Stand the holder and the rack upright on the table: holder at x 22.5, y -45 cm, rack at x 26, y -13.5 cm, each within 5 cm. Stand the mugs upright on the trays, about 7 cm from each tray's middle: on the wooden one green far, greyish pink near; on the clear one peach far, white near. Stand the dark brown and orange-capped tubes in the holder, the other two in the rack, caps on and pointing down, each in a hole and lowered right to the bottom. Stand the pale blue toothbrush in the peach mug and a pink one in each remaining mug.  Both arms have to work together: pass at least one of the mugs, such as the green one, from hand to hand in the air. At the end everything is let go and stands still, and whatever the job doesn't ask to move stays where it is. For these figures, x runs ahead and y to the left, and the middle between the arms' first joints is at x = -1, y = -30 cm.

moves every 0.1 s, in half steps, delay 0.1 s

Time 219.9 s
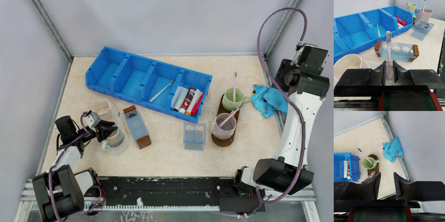C560 R603665370527570566592500462042 L438714356580518557559498419020

hold
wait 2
L493492496
L486486492
L481480488
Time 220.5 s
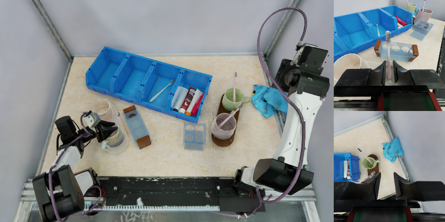C560 R603665370527570566592500462042 L438714355580518557559497419021

L481474488
L484474485
L485476481
L486474483
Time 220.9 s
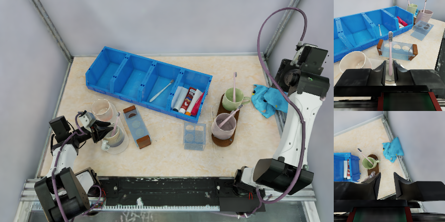C560 R603665370527570566592500462042 L434711354579519559560498420021

L486470485
L493468502496502499500
L499464518493500502500
L505454545492496506509
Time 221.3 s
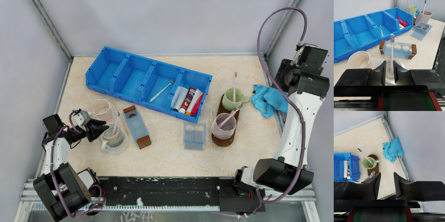C560 R603665370527570566592500462042 L430706354578520559561498420021

L503442574490490512509
L504440593489484516514
L504444601489476518508
L504456599485472516506
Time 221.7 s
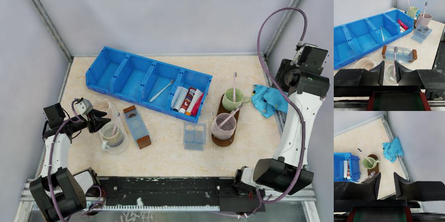C560 R603665370527570566592500462042 L433699361578525557559498420034

L516468596482470518500
L526474595480466519500
L524480580484468518500
L532488576484466518500
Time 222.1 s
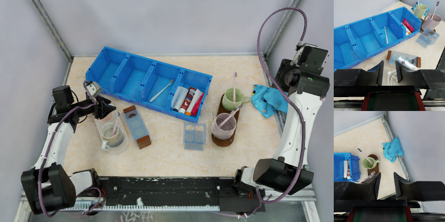C560 R603665370527570566592500462042 L439694372573536558564496423036

L537494573484464518500
L535496566485466516500
L546496563485466516500
L545496565485464516500
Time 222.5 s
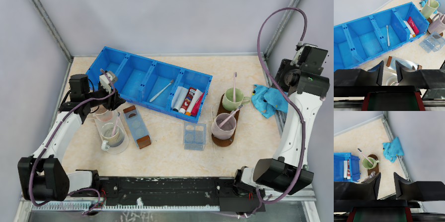C560 R603665370527570566592500462042 L448693380565547560570495428036

L549494567484464518500
L558496567484464518500
L556498566484462518500
L558498567484462518500
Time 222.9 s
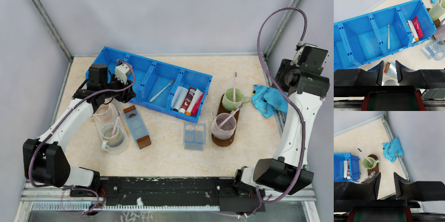C560 R603665370527570566592500462042 L459693387555558560576495435036

L539498553489466516500
L539502553487466515500
L541506554487466517500
L559506563485466516500
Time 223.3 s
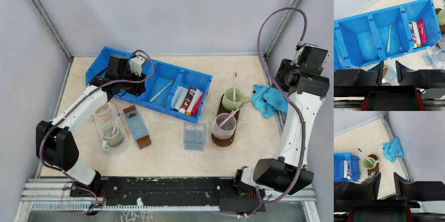C560 R603665370527570566592500462042 L468694394544567559582496443036

L545508546490472514500
L536524542488472513500
L529534544488472513500
L539532557490472514500
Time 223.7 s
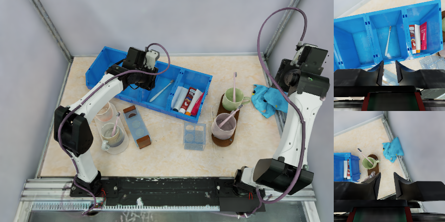C560 R603665370527570566592500462042 L477697400536575556586497450036

L533532549493476510500
L528534533493478510500
L519526526495480509500
L518516532498480508500
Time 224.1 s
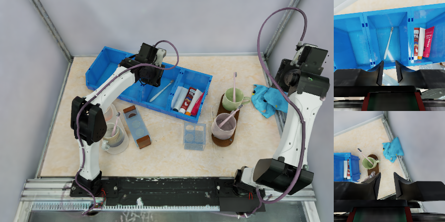C560 R603665370527570566592500462042 L483703406528581552590497456036

L518516532500482506500
L515516525500486506500
L513514520502486507500
L513510520503488505500
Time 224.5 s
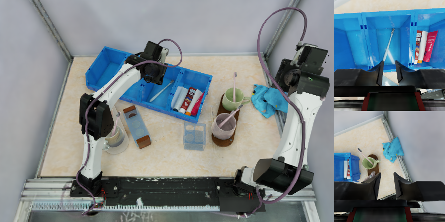C560 R603665370527570566592500462042 L485706409524583550592497460036

L515508521505488506500
L514508523505488506500
L514508523505488506500
L511506518505490506500
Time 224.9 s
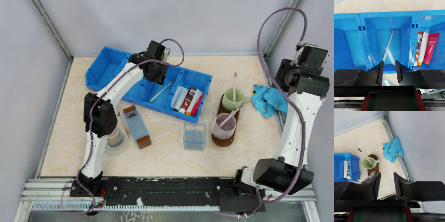C560 R603665370527570566592500462042 L486708411523584549592498462036

L506502514505490504500
L505500512507492504500
L505496512507492504500
L504496514508492502500
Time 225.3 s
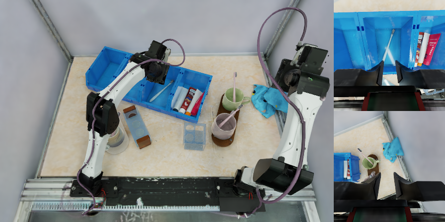C560 R603665370527570566592500462042 L487709411522585548593498463036

L506496514508492502500
L504496514508492502500
L505498512508494502500
L504498509506496502500
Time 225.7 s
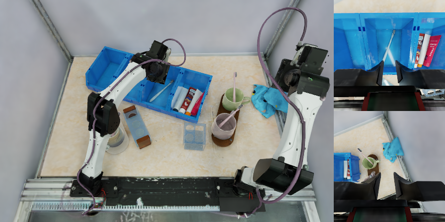C560 R603665370527570566592500462042 L487709412519585550594500465036

L502496509
L502498509
L502498507
L501498502
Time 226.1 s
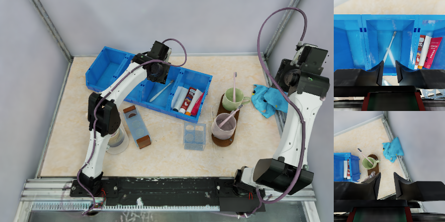C560 R603665370527570566592500462042 L487709412517584552594501466037

hold
hold
hold
hold
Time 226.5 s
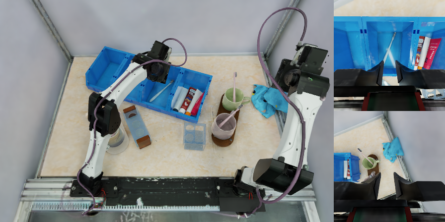C560 R603665370527570566592500462042 L488709413518583552594501466037

hold
L501526504496514505500
L502552513493524510500
L505580520490536514494
L508600523489544518494
L502582515490540514495
L496568515493532510500
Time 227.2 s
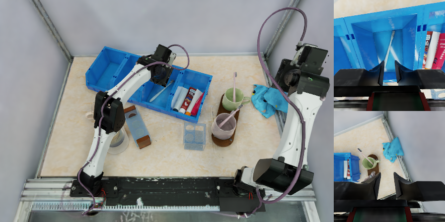C560 R603665370527570566592500462042 L489721415518587546589505454032

L496550515497524503500
L499534516500518500500
L500540513500514500500
L496546505498510499500
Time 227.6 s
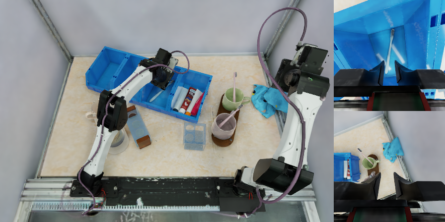C560 R603665370527570566592500462042 L489728417520588543584508446031

L494552500496508501500
L491554495494506500500
L492544500496506499500
L492540500
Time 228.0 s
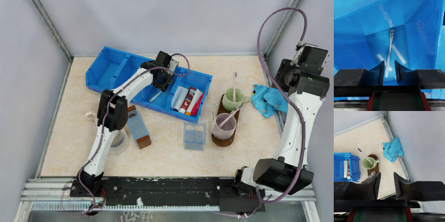C560 R603665370527570566592500462042 L489732417521588543583508444031

L492534500
L492530500
L492530500
L490534497496504501500
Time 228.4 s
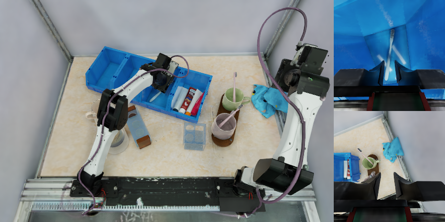C560 R603665370527570566592500462042 L489735418521587544583508444031

L491530495494504500500
L491526495494504500500
L490524493493504502500
L490524493493504502500
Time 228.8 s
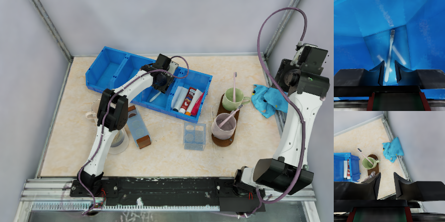C560 R603665370527570566592500462042 L489736418521587544583508444031

L490524493493504502490
L490524493493504502490
L490522493493504502484
L492518493496502501491
L493516494496502501490
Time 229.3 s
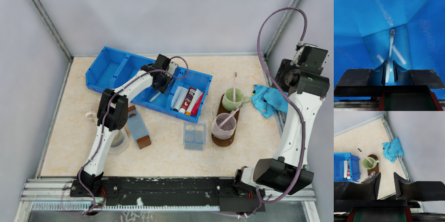C560 R603665370527570566592500462042 L489737418522588543582507443017

L492514493497500503495
L492514493497500503494
L490514493496498505500
L490516493496498505489
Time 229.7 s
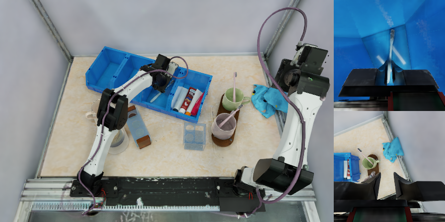C560 R603665370527570566592500462042 L490737418524587543581506442010

L490514493496498505490
L490514493496498505490
L490514493496498505490
L490514493496498505490
L490514493496498505490
L490514493494498505490
L490514493494498505490
L490514493496498505490
L490514493496498505490
L490514493496498505490
L490514493496498505490
L490514493496498505490
L490492493496496505490
L490470491494496505490
L492438491497496503490
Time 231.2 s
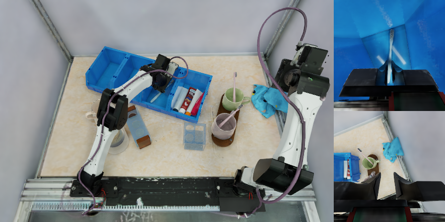C560 R603665370527570566592500462042 L490737418524587542581506441010

L495406490498496499490
L501364498507496492491
L502332501513496485491
L502354501513496485491
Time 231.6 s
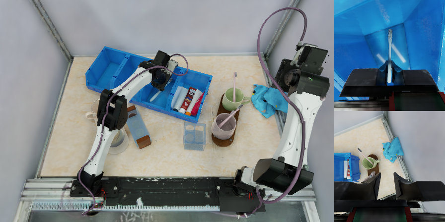C560 R603665370527570566592500462042 L488731417523589540581506441009

L485342494520490481491
L470326489526482476491
L474344488525484478491
L457338498535476473491
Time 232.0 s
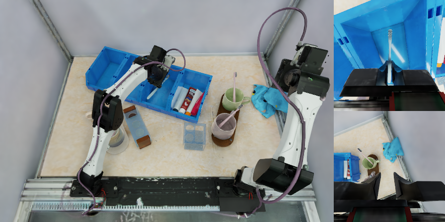C560 R603665370527570566592500462042 L484720415523588542583505444009

L442352500541468473491
L424378488542464477491
L421374498549462477491
L440374514550466477491
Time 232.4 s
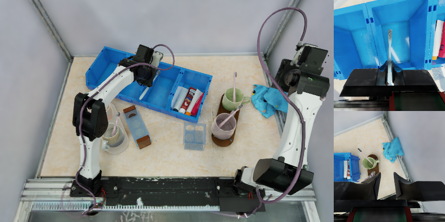C560 R603665370527570566592500462042 L474711409523583551589504454009

L439382517552464480491
L429392515553462484491
L435408510546466486491
L431402507548466487491
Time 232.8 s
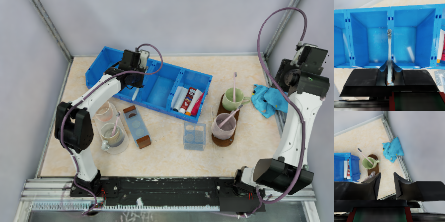C560 R603665370527570566592500462042 L462705407518573566594506467009

L428394510553464484491
L435400508548466485491
L428400504550464485491
L426396505552464486491
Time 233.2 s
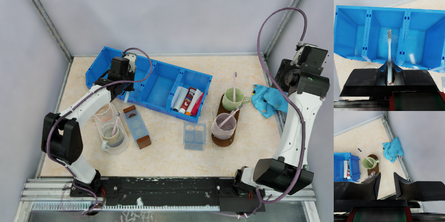C560 R603665370527570566592500462042 L452701405510564576598508480009

L432406503548468487491
L425404501550466487491
L422398502552464486491
L431406501548468487491
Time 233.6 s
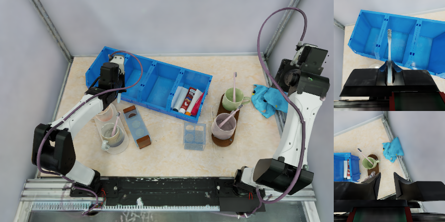C560 R603665370527570566592500462042 L441698403500553585599509494009

L424408496550466487491
L420408497553464490491
L429418494548468491491
L429422494548468493491
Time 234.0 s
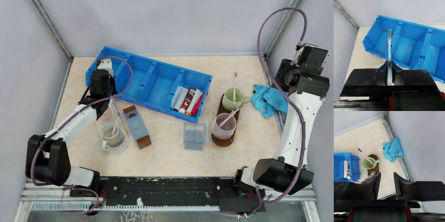C560 R603665370527570566592500462042 L429696400489541590599508508009

L436424498548470493491
L438430497545472495491
L452430499541478495491
L460428501538480497491
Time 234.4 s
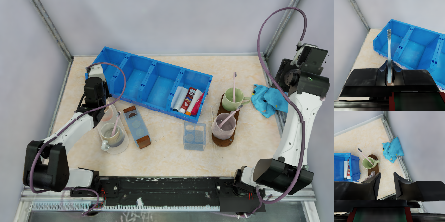C560 R603665370527570566592500462042 L420696398478532592598507521009

L466426501536484498491
L467430499534484497491
L470434497532486499491
L474436497530486498491
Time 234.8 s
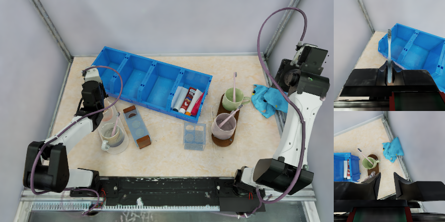C560 R603665370527570566592500462042 L415696398473525593596506527009

L476436497530488498491
L474438497530488498491
L476438497528488498491
L482436499525490499491
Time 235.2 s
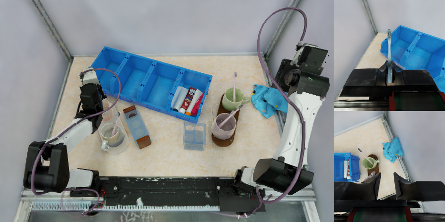C560 R603665370527570566592500462042 L413696397469521593595505530009

L489436501523492499491
L492438500521494498491
L492442500521494498491
L492444500520494497491
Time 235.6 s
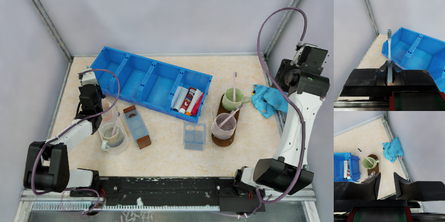C560 R603665370527570566592500462042 L411695397468519593595505532009

L494448498518494497491
L496464499511496497491
L499480502507498498491
L503492505
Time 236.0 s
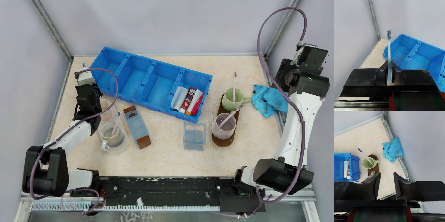C560 R603665370527570566592500462042 L410689396465512593594502535009

L505498506
L505498506
L505500506
L505500504
L503500503
L503500503
L503500503
L503502503
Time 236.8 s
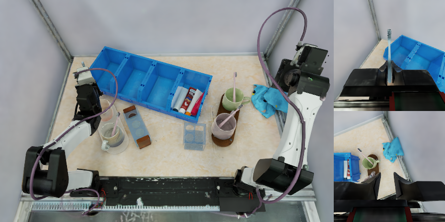C560 R603665370527570566592500462042 L410688396465511593594501535009

L503504503
L503506503
L502506501
hold
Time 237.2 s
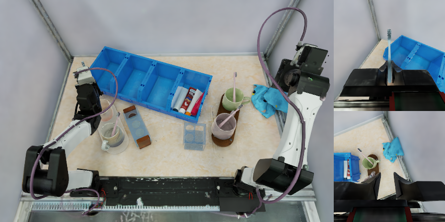C560 R603665370527570566592500462042 L410688397465511593594501535009

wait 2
L504522493
L506544487
L509572478
L509600469
L507578475
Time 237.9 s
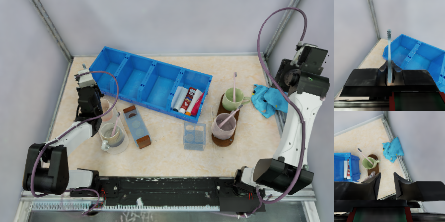C560 R603665370527570566592500462042 L411693396466511593594501535009

L502560478
L500542479506496500491
L502546478506496500491
L502540480
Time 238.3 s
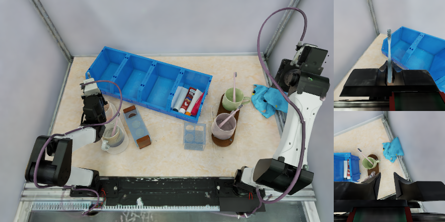C560 R603665370527570566592500462042 L412703393466512593594502534009

L499532481
L497524482
L497530480
L497532480
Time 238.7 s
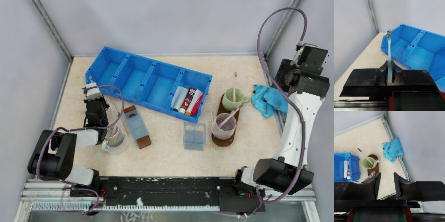C560 R603665370527570566592500462042 L413707392466511593594501534009

L497528480
L497524480
L497528480
L498534479
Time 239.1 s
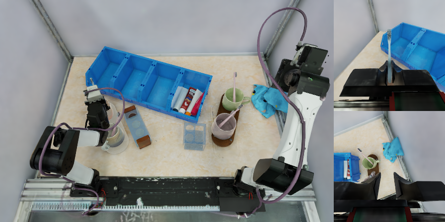C560 R603665370527570566592500462042 L413710392466510593594501534009

L498532479
L497522480
L497516482
L494512484
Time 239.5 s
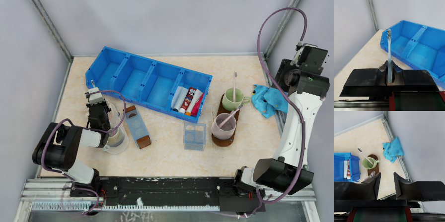C560 R603665370527570566592500462042 L413712391466510593594501534009

L494514484
L494516484
L494518484
L496516486
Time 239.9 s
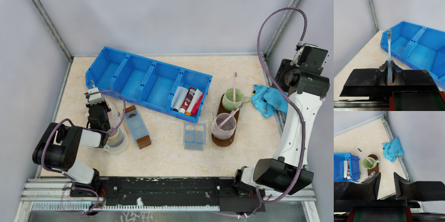C560 R603665370527570566592500462042 L413712390466510593594501535009

L498510491
L499504496
hold
hold
